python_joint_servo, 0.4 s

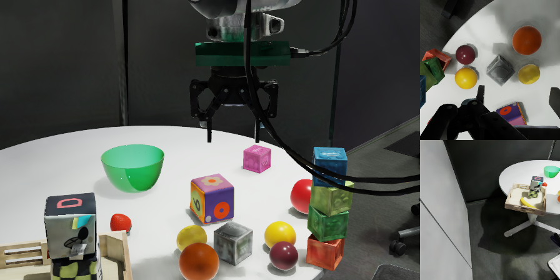R joints 0 0 -28 -135 0 136 33, 440 -235 255, -1 0 -100, 87 48 -1, 75. Camera 56 496 568, 47 -81 -36, -86 -51 0
arm.servo_j([-0.003, 0.008, -0.488, -2.363, -0.005, 2.379, 0.582])
arm.gripper.move(0.075)

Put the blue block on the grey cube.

arm.servo_j([-0.071, -0.075, -0.549, -2.431, -0.055, 2.393, 0.513])
arm.gripper.move(0.076)
